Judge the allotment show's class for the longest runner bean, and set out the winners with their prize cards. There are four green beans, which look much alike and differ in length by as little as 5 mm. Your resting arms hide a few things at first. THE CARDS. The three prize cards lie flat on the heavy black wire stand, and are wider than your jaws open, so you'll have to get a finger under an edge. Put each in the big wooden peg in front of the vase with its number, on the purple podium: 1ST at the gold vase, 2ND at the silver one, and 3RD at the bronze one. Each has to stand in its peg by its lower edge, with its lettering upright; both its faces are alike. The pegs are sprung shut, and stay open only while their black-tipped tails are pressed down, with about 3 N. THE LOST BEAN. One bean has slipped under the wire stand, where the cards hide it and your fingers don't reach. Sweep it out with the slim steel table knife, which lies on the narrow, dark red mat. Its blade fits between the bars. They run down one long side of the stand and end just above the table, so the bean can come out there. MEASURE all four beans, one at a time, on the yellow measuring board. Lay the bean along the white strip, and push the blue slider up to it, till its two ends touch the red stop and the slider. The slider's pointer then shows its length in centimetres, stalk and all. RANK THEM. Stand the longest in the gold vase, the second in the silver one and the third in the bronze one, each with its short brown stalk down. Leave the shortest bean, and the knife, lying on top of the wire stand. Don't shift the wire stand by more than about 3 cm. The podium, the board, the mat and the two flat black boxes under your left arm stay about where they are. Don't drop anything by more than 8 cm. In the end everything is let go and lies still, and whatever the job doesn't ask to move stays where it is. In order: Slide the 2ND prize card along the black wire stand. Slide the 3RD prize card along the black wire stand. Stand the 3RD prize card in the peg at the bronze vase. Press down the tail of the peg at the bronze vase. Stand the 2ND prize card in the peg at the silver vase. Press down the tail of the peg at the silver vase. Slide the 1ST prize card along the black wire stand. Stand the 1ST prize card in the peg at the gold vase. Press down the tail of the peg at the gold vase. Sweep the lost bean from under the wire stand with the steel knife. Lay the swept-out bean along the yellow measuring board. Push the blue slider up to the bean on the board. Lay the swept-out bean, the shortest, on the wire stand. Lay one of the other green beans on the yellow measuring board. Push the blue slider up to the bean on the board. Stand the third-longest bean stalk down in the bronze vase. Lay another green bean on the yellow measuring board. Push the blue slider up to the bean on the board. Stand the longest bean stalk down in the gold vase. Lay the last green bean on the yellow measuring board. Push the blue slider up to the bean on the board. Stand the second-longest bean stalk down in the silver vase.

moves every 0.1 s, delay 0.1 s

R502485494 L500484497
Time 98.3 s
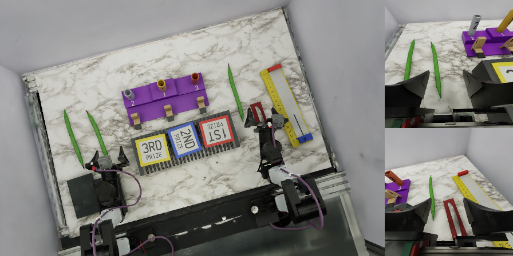C583 R560814309498512599600507501090 L410821270481521596598497520090

R504469488 L500468494
R504452482 L501452492500500499500
R504444478 L502444492499501499500
R492462473494494492500 L505462494491502495500
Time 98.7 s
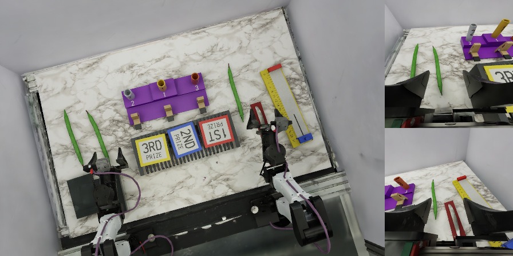C583 R560802306498507600600508501090 L410811268481518596598497520090

R480478470488489484500 L508480495482504492500
R464499468485482475500 L514499494474506487500
R458513467484480469500 L518508492469507484500
R457520467484479465500 L522512490466508481500
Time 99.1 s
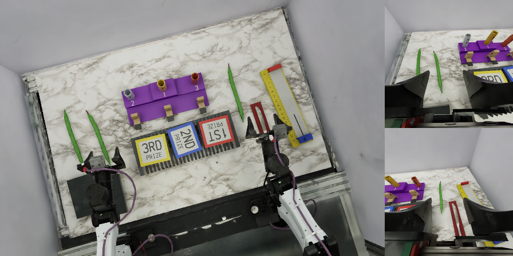C583 R553791297486510598599498514090 L411799269483528595598494519090

R458518468486479464500 L525512489464509480500
R460509470490479465500 L528514488463510478500
R461504471493479466500 L529517486461510477500
R461506471493479466500 L531517483461510477500
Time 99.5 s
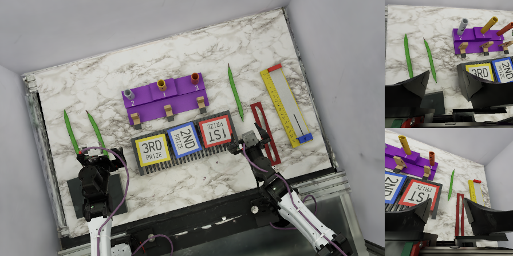C583 R537797286467531589586472542090 L416800269496557582597484516090

R462506471493478466500 L531512482462509476500
R462504472494478467500 L531508481463509476500
R462503472494478467500 L532505480463509476500
R462503471495478468500 L533504479463509476500
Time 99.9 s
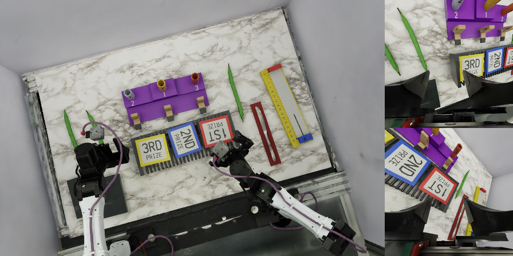C583 R522800276457550575560453565090 L422803269514581557594471518090

R462504471495478468500 L535504479463508476500
R463504470495478468500 L539509480466508477500
R463503471494477468500 L542513481469507478500
R463503470494477468500 L544518485478506483500
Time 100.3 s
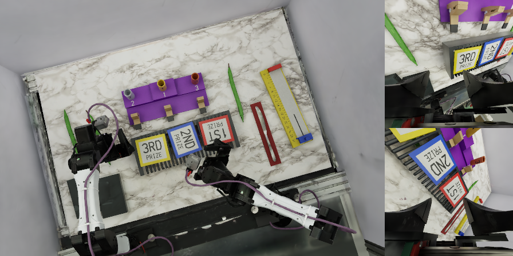C583 R508802266458568560525445580090 L428808268532591527589462524090

R463504470494476468500 L543519490486504487500
R467513477494477471500 L539518497494502491500
R472521484494479474500 L535522501497500493500
R484528500495486481500 L525517503498500494500
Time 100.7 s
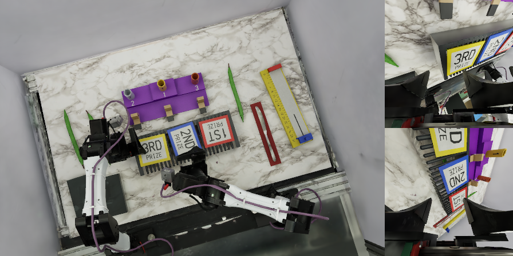C583 R494805259467582547491447585090 L438815266540591512587458527090

R490529510497490488500 L517510504499500495500
R492528517498494494500 L510502503500500495500
R490526523499496499500 L508498501500500495500
R491518519 L508498499500500495500
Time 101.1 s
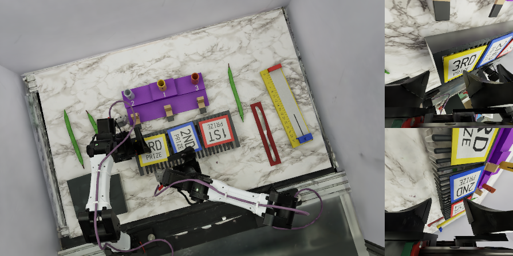C583 R491814260475588541476453585090 L441819267540591512586458528090

R493512511 L509498497499501495500
R495504503 L508498497499501496500
R496500501 L506498498499501497500
R497501500 L504499498
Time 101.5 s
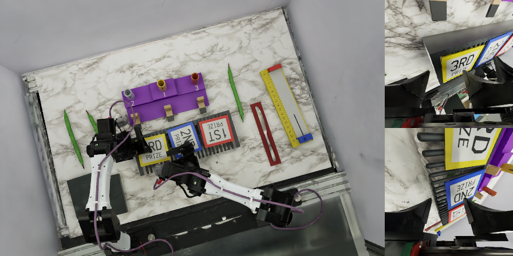C583 R489818265474588541476453585090 L443819267543589512585455528090

R498501499 L503500498
L501500498
L500501498
L499501498
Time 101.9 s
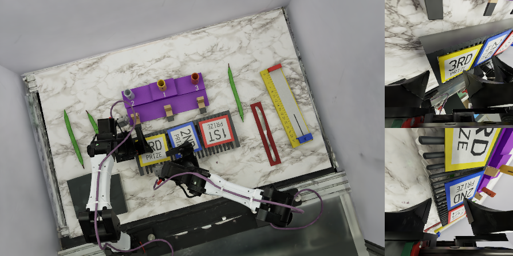C583 R489818265473587541475453585090 L444818267544589512585454527090

L499501498
hold
hold
hold
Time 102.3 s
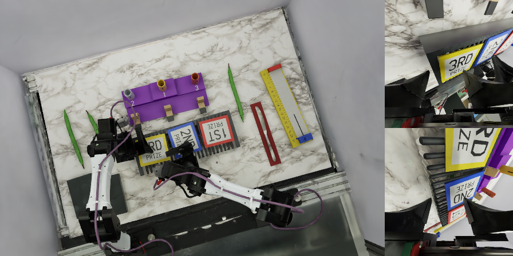C583 R489818265473587540475453585090 L444818266545589511584454527090

hold
hold
R501507501 L499506501
R500513501 L498512501
R500518501500501500500 L498518502
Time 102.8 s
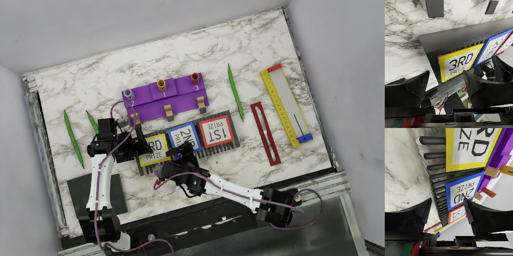C583 R489819265473587540475453585090 L444818266545589511584454528090

R498519502 L497522503
R497512502 L497516505
R498509501 L497509506504501501500
R501508500 L496509506503501502500
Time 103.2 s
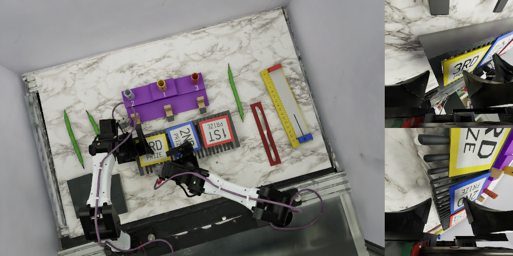C583 R488823265473587542475452584090 L444822265546588509584453529090

R502508499 L495508505503501503500
R505508491 L488508503503501503500
R507508484 L481508501503501503500
R509508477 L474508499503500503500
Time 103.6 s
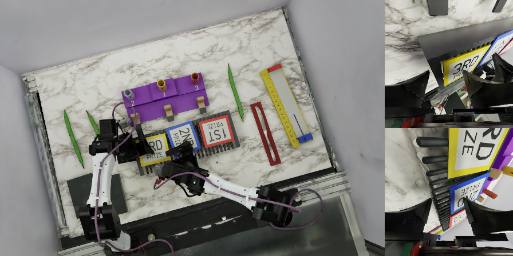C583 R488823266472586543476451584090 L444823265547588509584453528090

R512508473497502498500 L470508496502500504500
R514507467495502498500 L465508494501500505500
R515506462494501498500 L464507493501500505500
R517506461493501498500 L465507490500501505500
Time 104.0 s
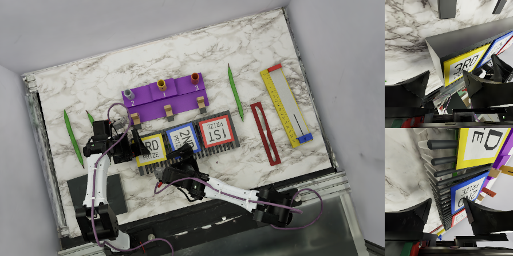C583 R488823263471584546477447582091 L440823265549586512582450527090

R518506461493501498500 L465507488499501506500
R518506462493502497500 L473506489498501506500
R518506462493502497500 L480506490498501506500
R517506469493502496500 L486488492497501505500
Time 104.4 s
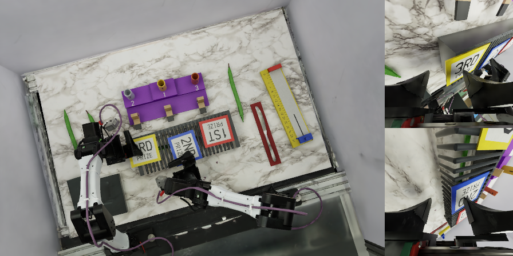C583 R490823255470583546477446581091 L433823264549586514582449526090

R517506476493502496500 L488469493497501505500
R516486483493502496500 L483453496500501499460
R516466485493502496500 L481441501504499491460
R524451500491501498460 L478451502508498479467
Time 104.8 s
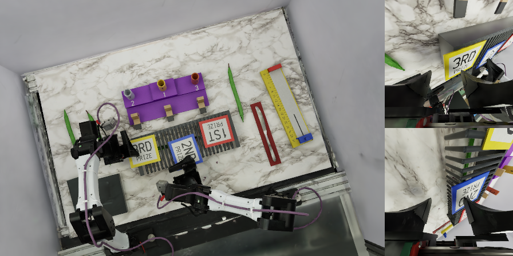C583 R491823251472585545476448582091 L430817264547587512583451526065

R527437518491500503460 L480463502509498469494
R536442544491499508460 L484478502510500463500
R545454564492497510460 L487483506511501460500
R547469569491493509460 L496491508514501461500
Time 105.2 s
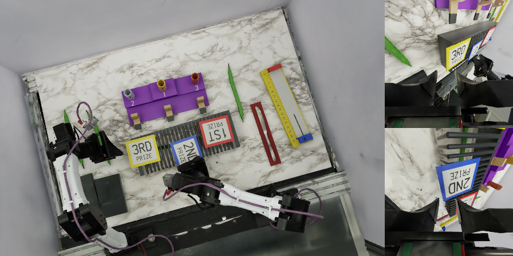C583 R500811258471588537479456588040 L421810266566573520568431526046

R547481565491489508469 L501496510516499462500
R542487561490486508489 L510506509515499468500
R539485559490484510500 L513513509514498474500
R530481554491484511500 L510505508512497482500
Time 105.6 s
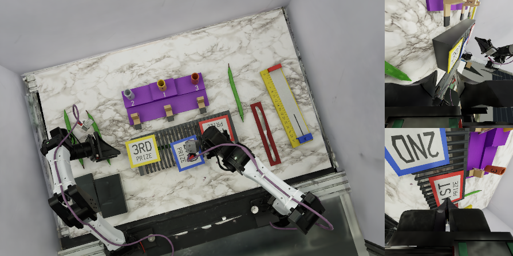C583 R518807283466589530485464592000 L420816267586546524542411520046

R522480549492484511500 L506496505509497489500
R508484524494485509500 L501488506508497494500
R498488504496487506500 L500487505506497496500
R491489490497490505500 L500488504504497496500
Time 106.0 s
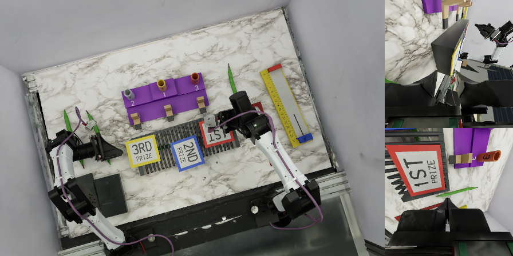C583 R529805301458588521482469593000 L422819268589536527533407515046

R491487490499493504500 L500489503503497497500
R492487493500495503500 L500490503503498497500
R493487495500496503500 L499492501
R494487496500497503500 L499493501
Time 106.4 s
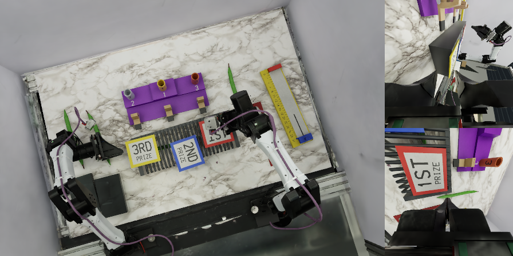C583 R528805299455588516477471593000 L423818269590533529530406513046

R495488498 L499494500
R497492498 L499495499
R499496498 L499496499
R500497499 L499496499
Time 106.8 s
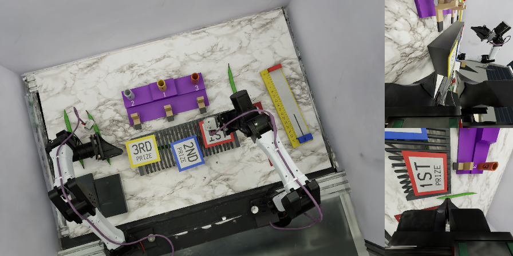C583 R526803299453587515476471593000 L423817269590531530529405513046

R501496501 L499497500
R501496501 L499497500
R501497501 L499498501
R501498501 L499498501
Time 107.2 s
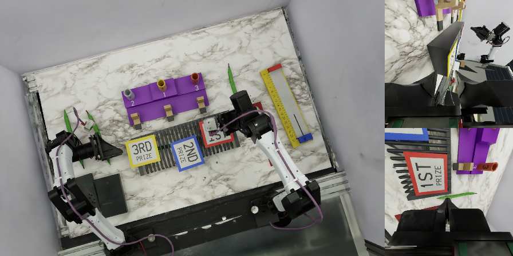C583 R526803298453587515476471592000 L423817269590531530528405514046

hold
hold
hold
hold
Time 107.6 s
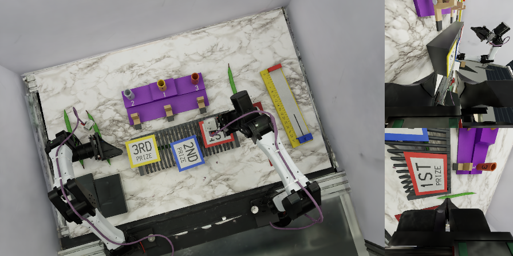C583 R526802298453587515476470592000 L423816269590531530529405513046

hold
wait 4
L507502503
L514504507500499501500
L521505510
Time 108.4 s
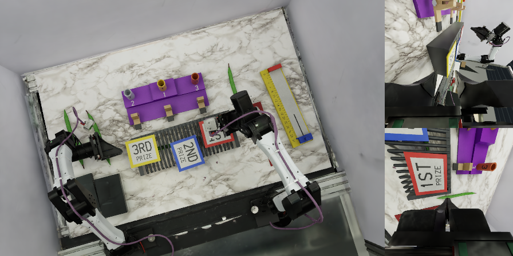C583 R526802298453587515476470592000 L422816269590532530529405512046

L526506512500498500500
L529507514
L528509516500497498500
L519507513500497498500
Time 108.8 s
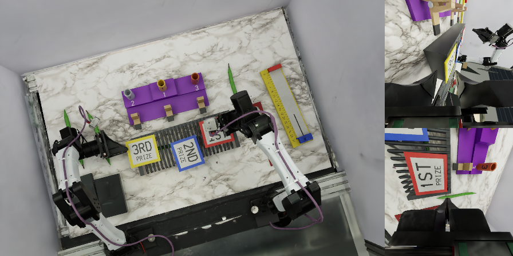C583 R526802298453587515476470592000 L429817271589534531532406513046

L511505510501497498500
L506502508501498497500
L505502504501499497500
L506502501500500496460
